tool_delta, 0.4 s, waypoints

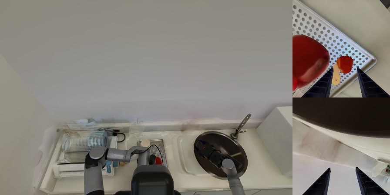R 357 1116 566, -41 43 80, -72 38 -58, 50. L -48 1153 380, 2 100 5, -73 4 -68, 48. Camera 1191, -2 72 69, 100 3 0

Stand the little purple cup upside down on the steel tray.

R543474507505520511495 L505484458502525456501
